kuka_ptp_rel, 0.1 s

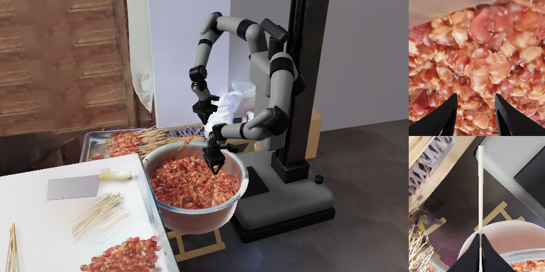R joints -71 69 -91 -129 -85 -58 -28, 228 -171 458, -1 0 -100, -66 75 1, 2. L joints -58 49 -90 -116 -49 -15 -61, 279 81 380, 0 1 -100, -6 100 1, 39. Camera 825 1505 1601, -28 -78 -56, -94 33 0

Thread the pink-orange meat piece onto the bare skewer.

R: GRIP(0.0)
L: PTP_REL {A1 0.05, A2 0.00, A3 0.06, A4 0.03, A5 -0.05, A6 -0.03, A7 0.00}
L: GRIP(40.7)
